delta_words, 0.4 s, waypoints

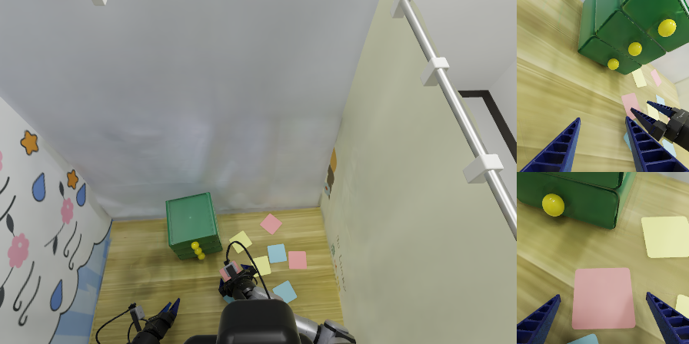R -105 1332 267, -41 71 58, 82 0 58, 97. L -312 1243 142, 25 50 83, 73 -66 18, 53. Camera 1368, 0 87 49, 100 0 0

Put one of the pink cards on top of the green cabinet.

R left 1 down 27 away 2 tipaway 0 close 1 L right 0 close 1
